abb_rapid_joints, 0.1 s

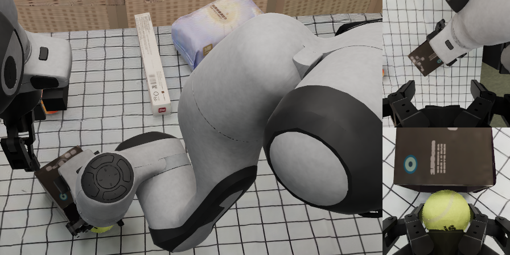R joints 27 27 20 -131 -71 168 30, 331 203 39, 27 20 -94, 62 -78 1, 63. L joints 1 -40 0 -153 0 113 44, 336 258 307, 0 1 -100, -100 -4 0, 85. Camera -70 37 914, 57 -2 -82, -4 -100 0
T_ROB_R: MoveAbsJ [27.4,26.7,20.3,-131.2,-71.5,168.2,29.8], vmax, fine, tool0;
T_ROB_R: g_MoveTo 63.1;
T_ROB_L: MoveAbsJ [1.0,-39.7,0.3,-152.8,0.4,113.2,44.0], vmax, fine, tool0;
T_ROB_L: g_MoveTo 84.9;

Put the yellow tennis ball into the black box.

T_ROB_R: MoveAbsJ [28.0,28.8,19.9,-128.9,-71.9,168.2,30.1], vmax, fine, tool0;
T_ROB_R: g_MoveTo 29.1;
